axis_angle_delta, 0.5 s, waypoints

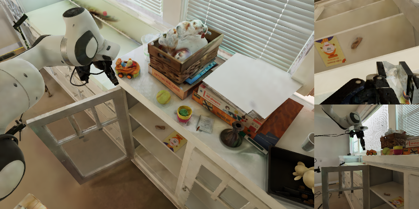R 658 132 451, 23 -11 -97, 50 86 2, 21. Camera 204 -373 1081, 54 34 -77, 53 -85 0

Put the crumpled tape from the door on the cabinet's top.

position: 6.6 -7.1 -0.4; rotation: -0.29 -0.42 0.86 10.8; gripper: 0.0
